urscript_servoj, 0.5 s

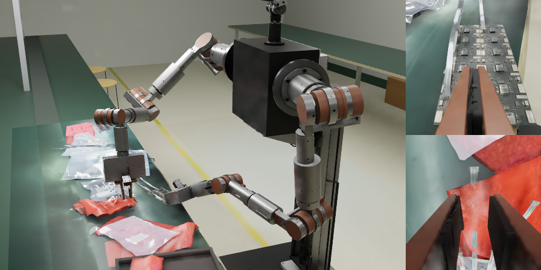R joints -43 82 52 -71 42 96 -41, 588 -88 66, 0 19 -98, 100 -3 -1, 18. L joints -82 -99 151 -94 17 34 -7, 416 -105 24, 34 -81 -47, -92 -38 -1, 0. Torso joints 542. Base. Camera 843 1458 858, -31 -89 -34, -94 33 0
servoj([-0.7495, 1.4340, 0.9016, -1.2386, 0.7312, 1.6842, -0.7123]) # right
rq_move(190) # right
servoj([-1.4365, -1.7227, 2.6290, -1.6338, 0.2958, 0.5909, -0.1194]) # left
rq_move(255) # left
set_torso([0.542])
set_base([0.000, 0.000, 0.0000])

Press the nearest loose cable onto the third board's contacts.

servoj([-0.7475, 1.4474, 0.8904, -1.2130, 0.7131, 1.6734, -0.7141]) # right
rq_move(194) # right
set_base([0.000, 0.000, 0.0001])
